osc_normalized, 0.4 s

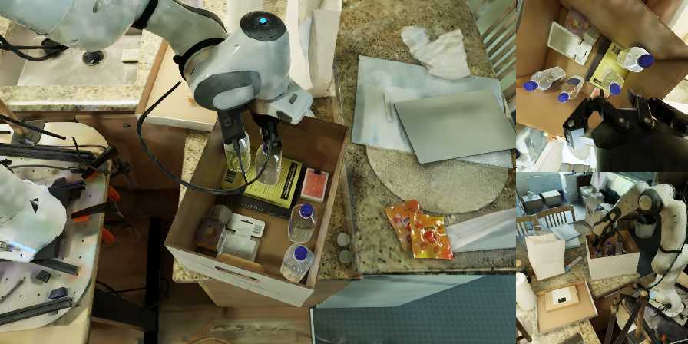R 557 127 246, 5 0 -100, -17 99 0, 57. Camera 499 -314 976, 3 45 -89, 100 -7 1

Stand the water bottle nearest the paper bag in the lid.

[0.013, 0.017, -0.146, -0.001, 0.008, 0.140, -0.30]
